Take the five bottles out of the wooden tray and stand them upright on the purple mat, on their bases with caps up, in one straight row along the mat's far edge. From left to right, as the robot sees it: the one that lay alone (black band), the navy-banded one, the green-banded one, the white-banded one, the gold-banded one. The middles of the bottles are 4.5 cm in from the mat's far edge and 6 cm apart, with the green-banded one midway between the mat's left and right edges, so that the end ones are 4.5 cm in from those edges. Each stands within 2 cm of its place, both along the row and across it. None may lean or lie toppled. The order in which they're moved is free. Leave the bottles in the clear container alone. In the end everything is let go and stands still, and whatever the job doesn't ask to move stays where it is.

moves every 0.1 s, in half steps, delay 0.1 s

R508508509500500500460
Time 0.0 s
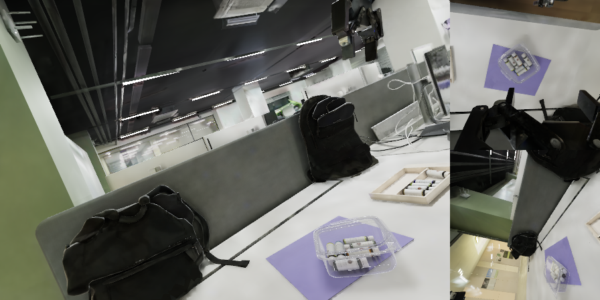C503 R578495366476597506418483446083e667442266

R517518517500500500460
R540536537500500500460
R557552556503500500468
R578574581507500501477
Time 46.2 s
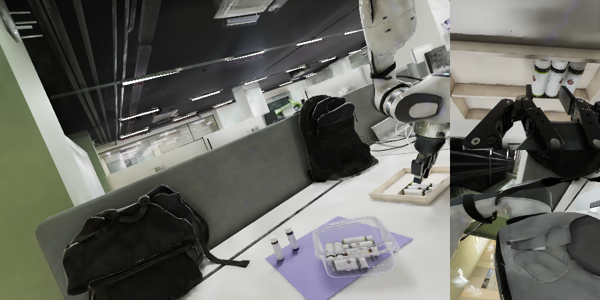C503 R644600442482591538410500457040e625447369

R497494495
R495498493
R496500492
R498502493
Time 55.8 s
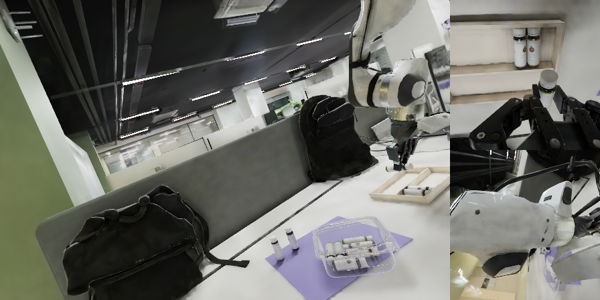C503 R628583441479595523407488466023e623436356

R429484486458532507490
R409482488448538510490
R391478495439544512490
R382478503434546511490
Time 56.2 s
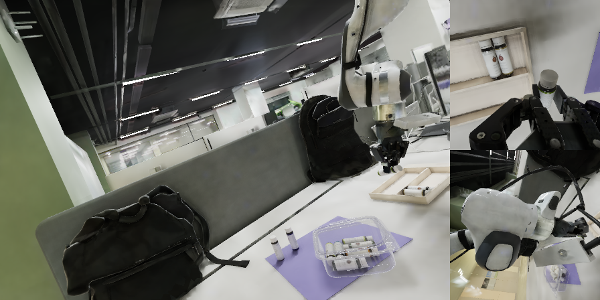C503 R618581438476597507404478481023e620435354

R384486507434546509490
R389498511431546506490
R390510512431544503490
R389520511429542502490
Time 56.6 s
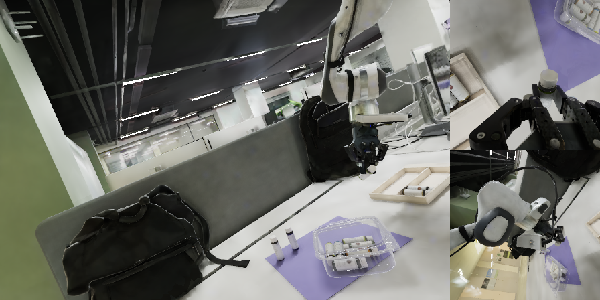C503 R596575435463590479408465516023e615439357

R383526511428542504490
R376530511428544506490
R375532512428544506490
R376536511427544508490
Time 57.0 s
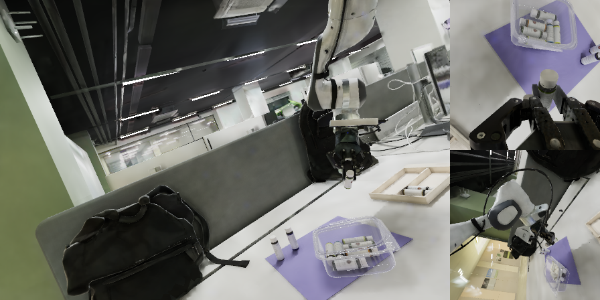C503 R578575434451577460416470545023e611448366

R374536509427544508490
R368542507426542509490
R364546503426542509490e494622575
R354560503435534507490e487624564
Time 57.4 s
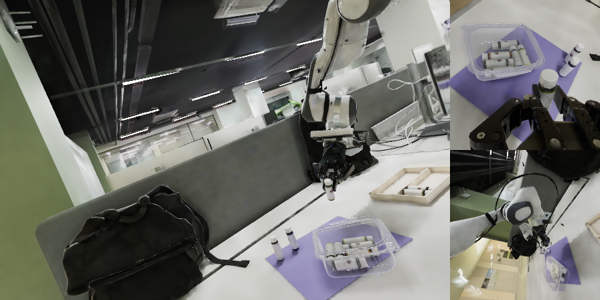C503 R559576434435557450431483570023e609461375

R347574502445528505490
R365592502460516501490
R383606501473508499490
R421612503483502496490
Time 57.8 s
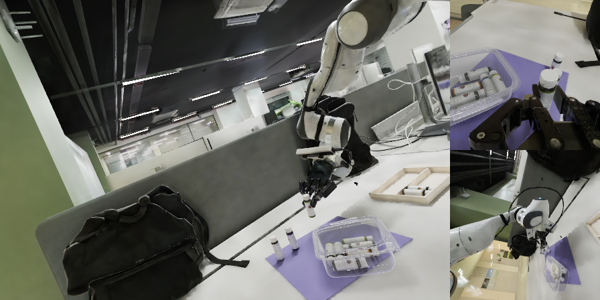C503 R540584433426543448440494580023e608474381

R450614508488502493490
R476584504492502491490
R490554497493502489490
R493532497495502491490
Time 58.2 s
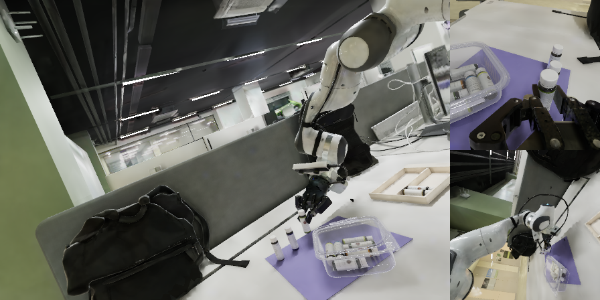C503 R535594433426541446440496580023e606483384

R493524497495502491490
R493524497495502491490
R494526495495502491490
R495526493495502491490
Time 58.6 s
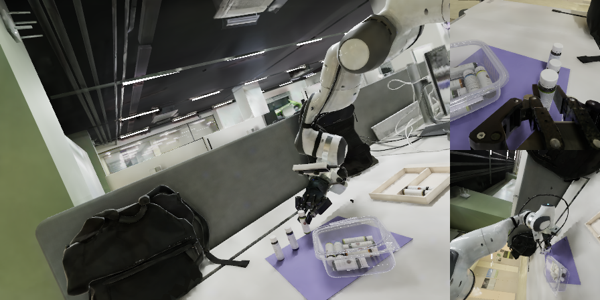C503 R535593434426541447440495580023e606484384

R495528493493502489490
R495526493495502491490
R495526493496500492490
R497520495
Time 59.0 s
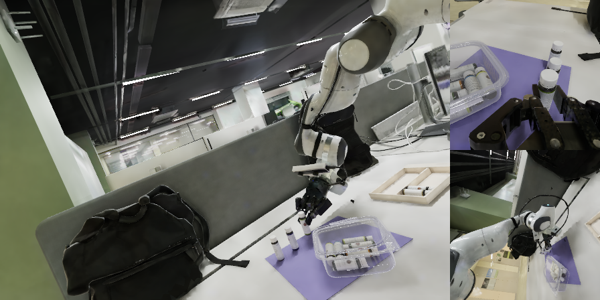C503 R535595433427542446441499581023e605484384

R498512499
R500504503
R501498506
R502496504
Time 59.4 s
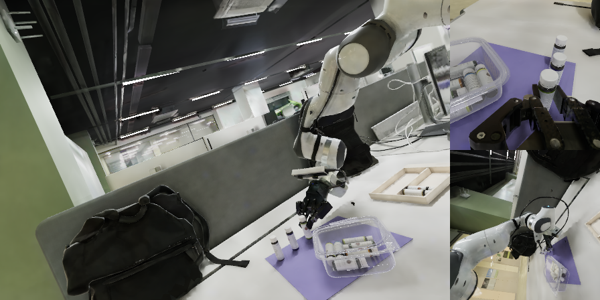C503 R534597433428543446440501580023e604486384

R502496501
hold
R500496497
R500496497
R500498497
R500498497
R500498497
R500498497
R500498497
R500498497
R500498497
R500496497
R498502499
R496508499
R494510501
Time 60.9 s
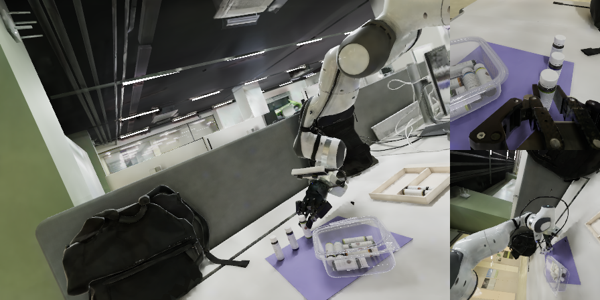C503 R534597433428543446440501580023e604486384

R495516503
R495518506
R495516509
R495518509
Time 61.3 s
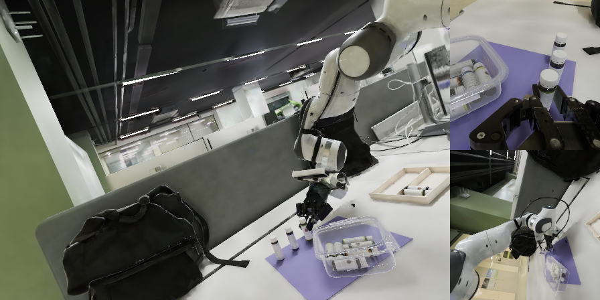C503 R534599432428543446440501580023e604487384

R497520510
R498518509
R498522509
R498528509
